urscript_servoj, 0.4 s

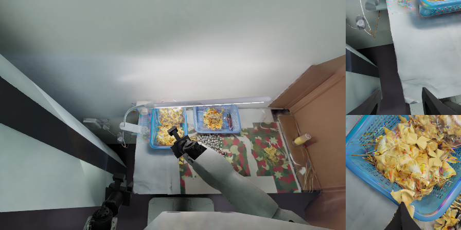R joints -1 -17 46 89 -21 -47 -9, 425 45 120, 40 31 -86, 60 -80 0, 0. L joints -50 10 5 -113 3 23 10, 230 275 152, 63 -11 -77, -16 -99 0, 49. Torso joints -45. Base. Head 0 63. Camera 160 61 979, 45 0 -89, 1 -100 0
servoj([-0.0197, -0.3035, 0.7956, 1.5546, -0.3718, -0.8171, -0.1642]) # right
rq_move(255) # right
servoj([-0.8688, 0.1747, 0.0820, -1.9750, 0.0488, 0.4062, 0.1675]) # left
rq_move(116) # left
set_torso([-0.045])
set_base([0.000, 0.000, 0.0000])
set_head([0.0000, 1.1009])

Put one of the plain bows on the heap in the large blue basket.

servoj([-0.1194, -0.2488, 0.8322, 1.4433, -0.3665, -0.8214, -0.1124]) # right
rq_move(115) # left
set_base([0.000, 0.000, -0.0006])
